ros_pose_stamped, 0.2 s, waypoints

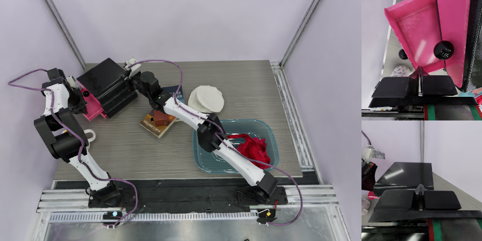R 499 282 200, 64 76 5, 77 -64 -1, 0. L 371 461 118, 37 5 -93, 44 -89 13, 0. Camera -182 17 951, 51 0 -86, -1 -100 -1
right_pose: {position: {x: 0.4991, y: 0.2825, z: 0.2003}, orientation: {x: -0.626, y: -0.289, z: -0.656, w: 0.308}}
right_gripper: {position: 0.0000}
left_pose: {position: {x: 0.3710, y: 0.4614, z: 0.1182}, orientation: {x: 0.953, y: 0.235, z: 0.191, w: 0.020}}
left_gripper: {position: 0.0000}

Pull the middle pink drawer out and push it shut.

right_pose: {position: {x: 0.4981, y: 0.2814, z: 0.1705}, orientation: {x: -0.651, y: -0.301, z: -0.631, w: 0.296}}
left_pose: {position: {x: 0.3610, y: 0.4633, z: 0.1116}, orientation: {x: 0.959, y: 0.227, z: 0.168, w: 0.009}}
